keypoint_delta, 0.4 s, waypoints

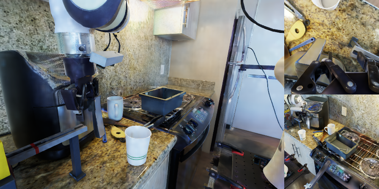R -161 165 385, 3 100 7, -16 7 -98, 56. Camera 319, 1 25 97, 100 -3 0

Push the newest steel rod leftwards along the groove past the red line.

R518507505530500482475500513
